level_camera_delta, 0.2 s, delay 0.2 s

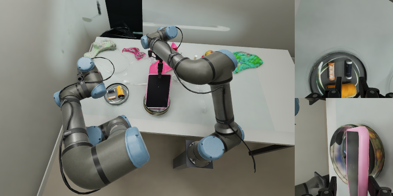R 93 883 642, -7 61 -79, 5 79 61, 50. L -297 859 548, -6 97 24, -26 -25 93, 29. Camera 1036, 1 88 47, 100 -1 0

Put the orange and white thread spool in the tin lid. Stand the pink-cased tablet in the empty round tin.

R508467541500500500511 L500500500500500500501
